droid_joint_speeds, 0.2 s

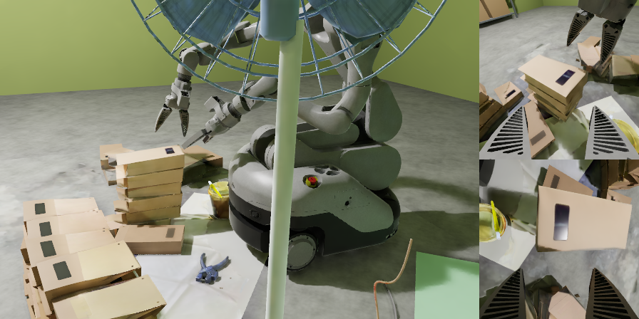R joints -3 -80 -65 -119 -13 -41 64, 506 -394 400, 27 -11 -96, 96 1 27, 119. L joints 55 -3 40 -121 42 64 -41, 450 -172 409, 50 -57 -65, -80 -60 -9, 119. Camera 834 1425 936, -32 -88 -34, -94 34 0

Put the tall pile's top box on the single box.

[0.00, 0.00, 0.00, 0.00, 0.00, 0.00, 0.00, 0.01, -0.95, -0.10, 0.93, 0.84, 0.91, 0.13, -0.72, 0.01]
